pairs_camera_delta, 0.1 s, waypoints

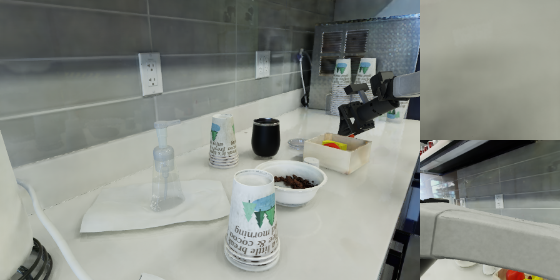R 488 -14 952, -39 35 85, 87 -16 47, 67. Camera 315, -3 -95 -31

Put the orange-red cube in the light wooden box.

position x=+0 y=+2 z=+0 rotation rx=-1.0 ry=+0.0 rz=+0.0 grip=+1
